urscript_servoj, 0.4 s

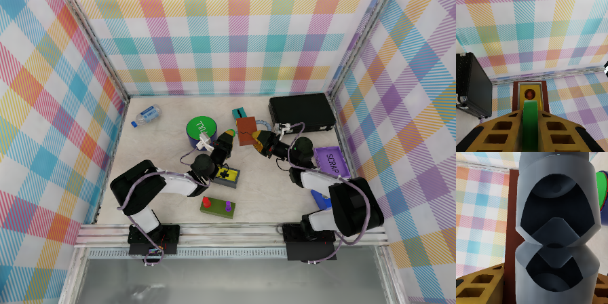R joints 16 77 25 57 -45 86, 306 -91 245, 48 88 5, 14 -3 -99, 40. L joints -53 96 35 72 -24 -82, 324 -5 246, 87 -47 15, -17 1 99, 9. Camera -172 1 967, 50 1 -87, -1 -100 -1
servoj([0.2849, 1.3459, 0.4358, 0.9880, -0.7863, 1.4953]) # right
rq_move(144) # right
servoj([-0.9205, 1.6748, 0.6026, 1.2526, -0.4118, -1.4233]) # left
rq_move(229) # left

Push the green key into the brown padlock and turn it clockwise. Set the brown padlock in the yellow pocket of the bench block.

servoj([0.2883, 1.2114, 0.6686, 0.2978, -0.8030, 1.5744]) # right
rq_move(255) # right
servoj([-0.9139, 1.6678, 0.5936, 1.2480, -0.3841, -1.4268]) # left
rq_move(255) # left
